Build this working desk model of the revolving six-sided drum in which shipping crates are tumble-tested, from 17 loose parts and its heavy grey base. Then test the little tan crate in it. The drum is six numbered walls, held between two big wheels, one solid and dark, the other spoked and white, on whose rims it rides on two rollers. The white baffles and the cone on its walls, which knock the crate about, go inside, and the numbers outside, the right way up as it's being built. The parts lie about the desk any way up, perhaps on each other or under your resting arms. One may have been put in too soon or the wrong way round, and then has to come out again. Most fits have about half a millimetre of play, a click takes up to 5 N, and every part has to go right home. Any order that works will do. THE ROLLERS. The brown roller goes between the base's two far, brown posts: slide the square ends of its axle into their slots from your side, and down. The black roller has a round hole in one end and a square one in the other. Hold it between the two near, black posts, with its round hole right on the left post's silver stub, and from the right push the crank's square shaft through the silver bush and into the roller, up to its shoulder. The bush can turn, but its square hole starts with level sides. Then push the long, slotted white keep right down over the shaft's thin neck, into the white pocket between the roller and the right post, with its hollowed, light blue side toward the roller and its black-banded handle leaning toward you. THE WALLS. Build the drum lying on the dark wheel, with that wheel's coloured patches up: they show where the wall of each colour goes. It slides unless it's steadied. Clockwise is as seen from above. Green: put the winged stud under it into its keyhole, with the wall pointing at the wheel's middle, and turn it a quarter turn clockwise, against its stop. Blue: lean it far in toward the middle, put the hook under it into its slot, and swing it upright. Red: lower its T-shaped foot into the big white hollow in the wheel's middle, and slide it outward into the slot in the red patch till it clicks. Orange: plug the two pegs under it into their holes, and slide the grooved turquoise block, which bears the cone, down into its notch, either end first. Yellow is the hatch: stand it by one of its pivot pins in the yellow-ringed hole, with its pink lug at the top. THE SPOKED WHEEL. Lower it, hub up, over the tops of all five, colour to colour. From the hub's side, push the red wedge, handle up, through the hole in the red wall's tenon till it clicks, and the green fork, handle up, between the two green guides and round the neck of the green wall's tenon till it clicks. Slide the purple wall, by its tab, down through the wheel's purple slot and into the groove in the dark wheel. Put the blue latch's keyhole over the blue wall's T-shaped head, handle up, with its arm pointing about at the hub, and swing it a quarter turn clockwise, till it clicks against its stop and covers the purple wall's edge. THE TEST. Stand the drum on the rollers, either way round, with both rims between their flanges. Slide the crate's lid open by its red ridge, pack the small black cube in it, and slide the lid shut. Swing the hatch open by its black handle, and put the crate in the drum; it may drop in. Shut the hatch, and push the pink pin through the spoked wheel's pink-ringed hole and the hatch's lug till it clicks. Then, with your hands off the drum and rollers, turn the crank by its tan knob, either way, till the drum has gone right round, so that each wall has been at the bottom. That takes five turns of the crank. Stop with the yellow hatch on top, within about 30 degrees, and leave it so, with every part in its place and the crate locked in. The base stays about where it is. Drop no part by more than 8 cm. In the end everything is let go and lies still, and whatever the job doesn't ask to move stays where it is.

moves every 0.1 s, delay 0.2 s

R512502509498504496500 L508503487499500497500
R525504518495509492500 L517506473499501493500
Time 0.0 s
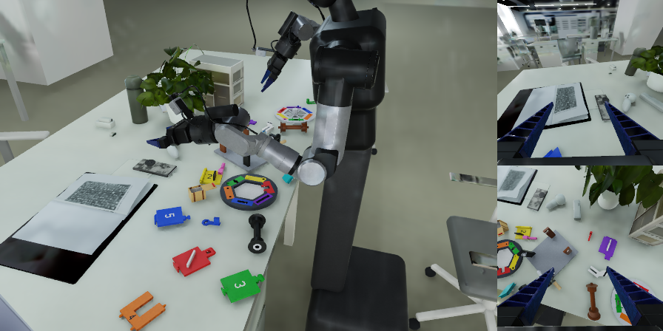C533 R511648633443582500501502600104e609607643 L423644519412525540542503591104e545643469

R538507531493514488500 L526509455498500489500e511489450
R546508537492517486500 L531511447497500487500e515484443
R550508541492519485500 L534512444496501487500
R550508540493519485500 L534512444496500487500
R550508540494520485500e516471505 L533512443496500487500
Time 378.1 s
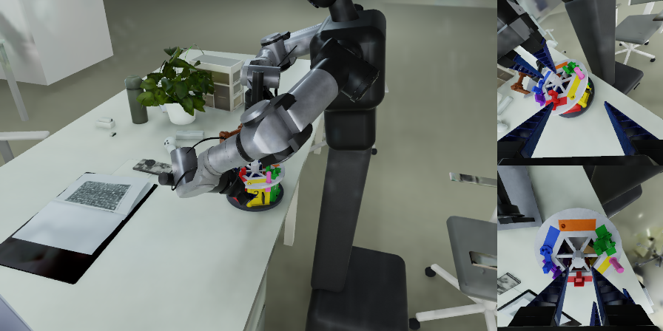C533 R504672524500600501563500423045e522598590 L498674493558551564552537423102e510597433

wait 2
R500507501
R501513502
R502516502
R501514501499501500500
R501513500
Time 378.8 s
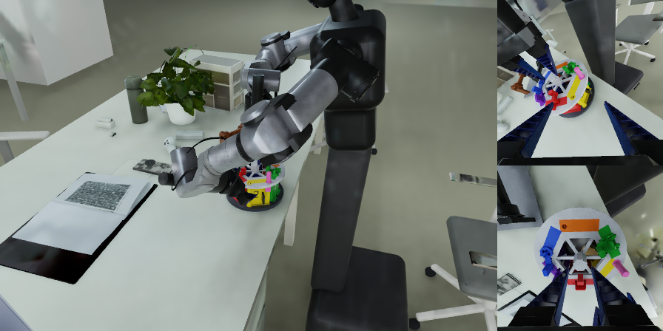C533 R504675524500600501564501423045e522599590 L498674493558551564552537423102e510597433

R501512501
R500511502e499499500
R500510501e499498499
R499506502
R499503502500500500467
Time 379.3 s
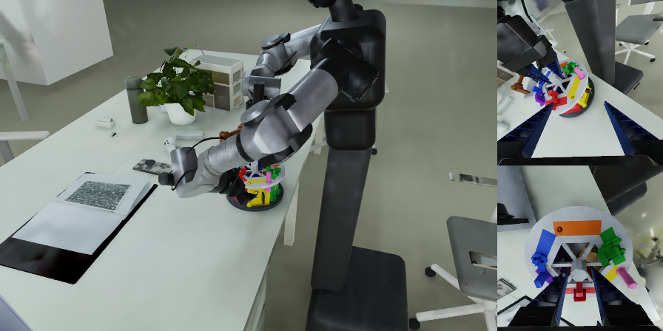C533 R504681524500600500563500423045e523600590 L498674493558551564552537423102e510597433

R499501501500500500467
R499501501500500500479
R500501500500500500486
R500501501500500500486
R500501501500500499486
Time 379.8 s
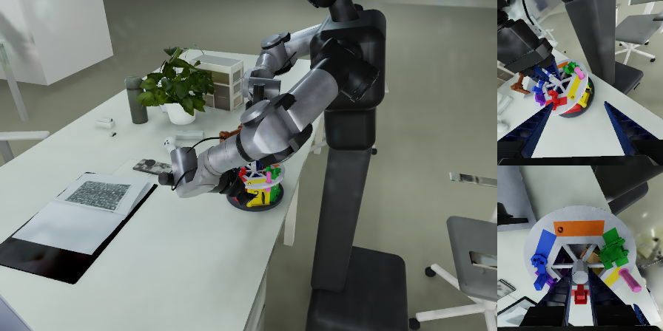C533 R504681524500600500564500423028e523600590 L498674493558551564552537423102e510597433

R500495500
R500489500
R500484500
R498481498
R498481497
R498487497
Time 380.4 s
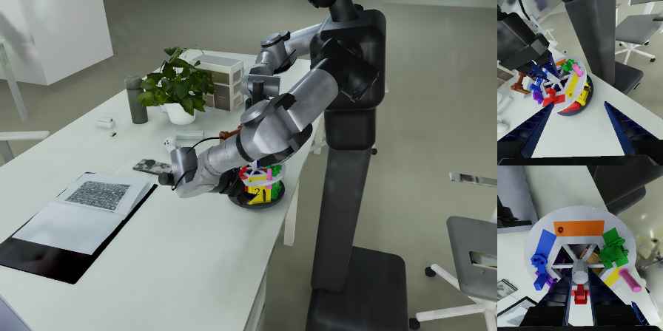C533 R505677525501600501563500423028e523599591 L498674493558551564552537423102e510597433

R498493497
R498496498
R498496498
R499497499
hold
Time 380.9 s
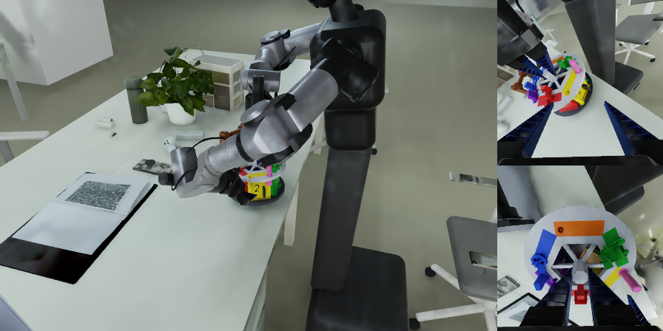C533 R504675524501600500564500423028e522597591 L498674493558551564552537423102e510597433

hold
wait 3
R500489502499502500490
R500478504498503499490
R499469512494506497490
R500466519490510494490
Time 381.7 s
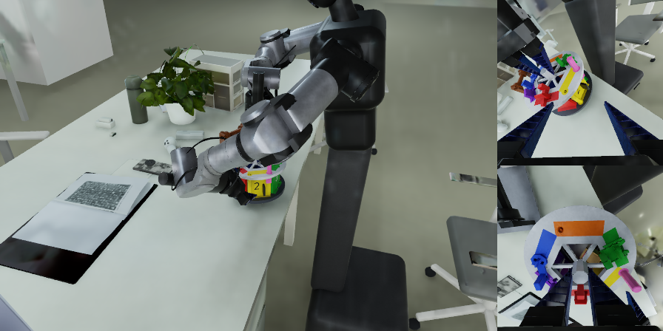C533 R505668526503600498561497421028e523596598 L498673493558551564552537423102e510597433

R500471524487514493490
R502479525486515493490
R502482526485515493490
R502481525484515493490
R501481526484516495490
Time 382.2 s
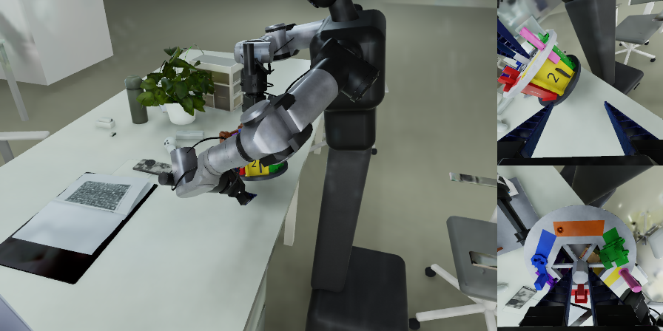C533 R505656538511597476540474412028e529595616 L498673493558551564552537423102e510597433

R501481526484516496490
R501481526484515496490
R501481525483515497490
R501485526483516498490
R501488526483516499490
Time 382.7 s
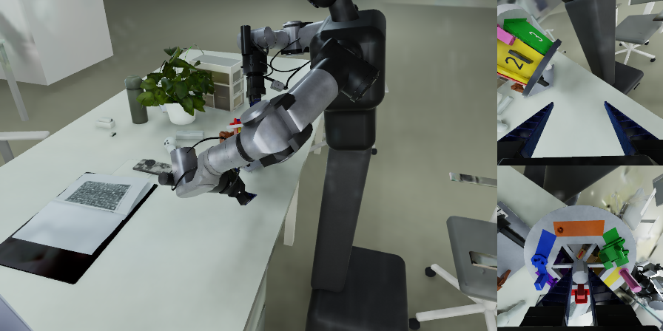C533 R505647552507585447513447416028e549597637 L498673493558551564552537423102e510597433

R501491526484515500490
R500491527484516501490e555508516
R500493527483516501490e556508511
R500494527483516502490
R499496528484516503490
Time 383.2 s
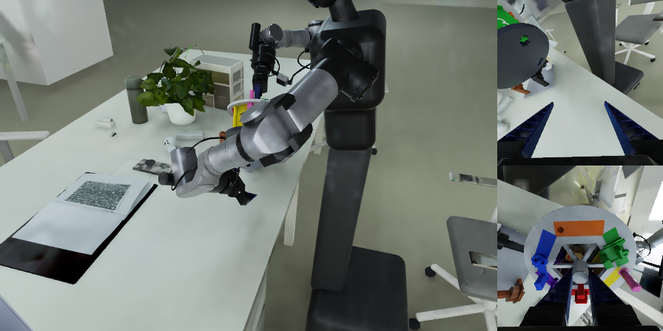C533 R505641566489566425493425435028e575600648 L498673493558551564552537423102e510597433

R499498529484517504490
R499500530484517504490
R499503531484517505490
R499503530484517506490
R499504530484517506490
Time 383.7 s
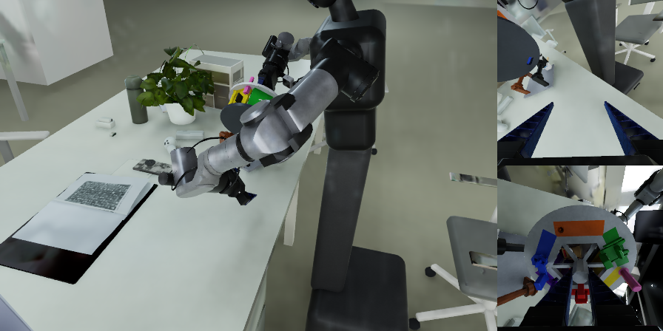C533 R505640580463541417486409461028e600605646 L498673493558551564552537423102e510597433

R499510530485517507490
R500516530485516508490
R501523530485516509490
R500525531486517509490
R500519522490512506490
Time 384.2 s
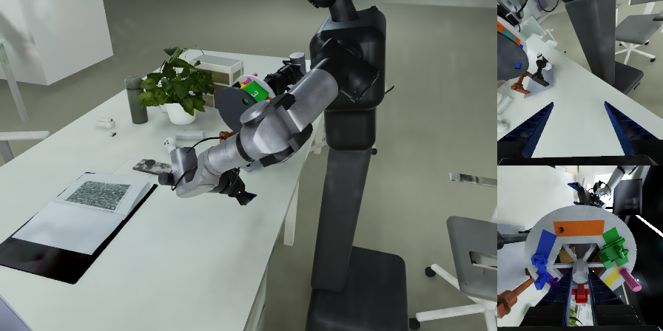C533 R505646596436513424494401488028e614619632 L498673493558551564552537423102e510597433

R500510513493507504490
R500501504496503502490
hold
R500497499
R500497498
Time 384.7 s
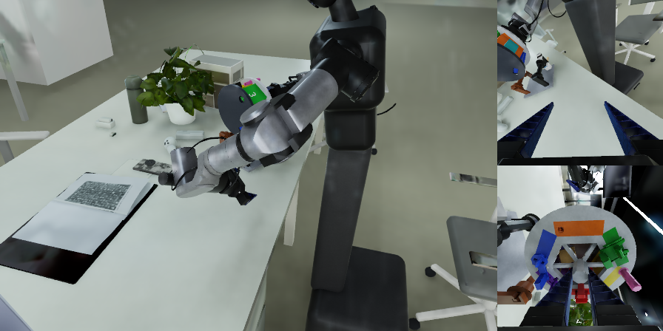C533 R505653602427502432499400498028e615627622 L498673493558551564552537423102e510597433

R500497498
R500498498
hold
hold
hold
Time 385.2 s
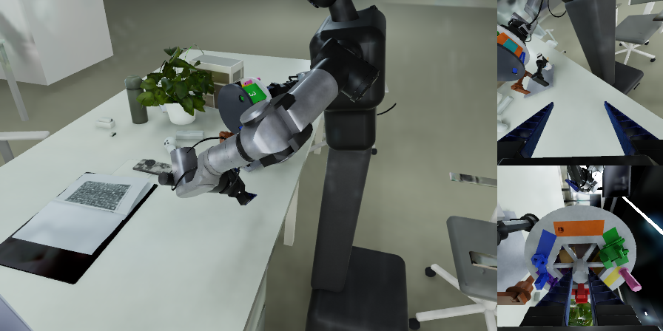C533 R505652602427501432499400499028e615627622 L498673493558551564552537423102e510597433

R501504499
R502509499
R501511500499500500490
R500508501
R500507501
R500507501
R500508500
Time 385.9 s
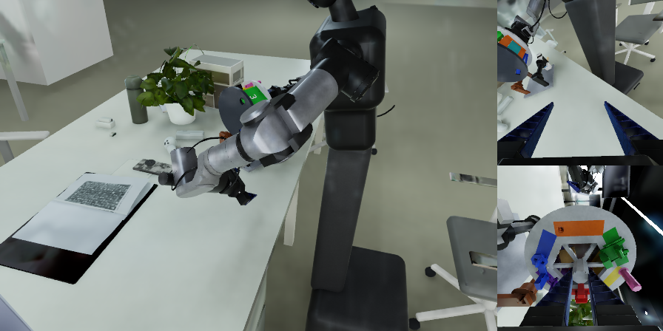C533 R505656602427500432500400500028e613628621 L498673493558551564552537423102e510597433

R500507500
R500507500
R500505500
R500505500
R500505500
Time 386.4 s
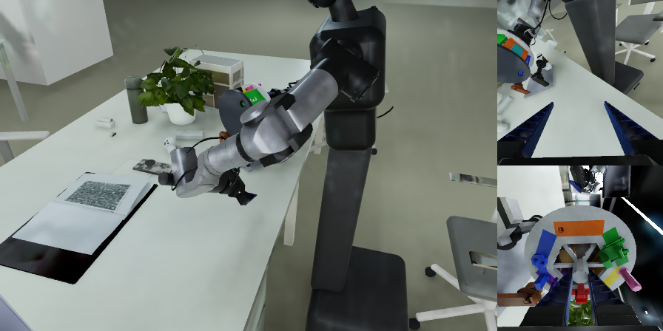C533 R505658602427500432500400500028e612629620 L498673493558551564552537423102e510597433

R500506500500500501490
R500505500
R500505500
R500505500
R500504499
